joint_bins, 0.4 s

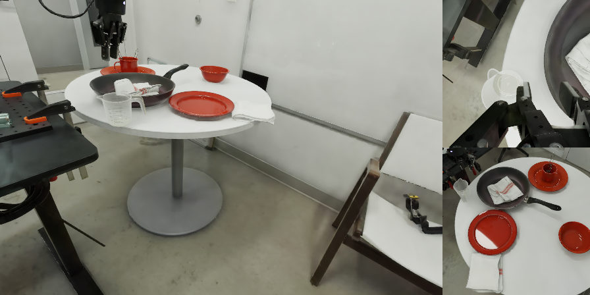R joints -11 -8 -2 -156 8 141 40, 361 -67 190, -10 13 -99, 86 50 -2, 37. Camera 29 -756 340, 69 50 -53, 64 -76 11

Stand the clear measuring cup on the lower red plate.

117 125 118 116 115 141 115 107
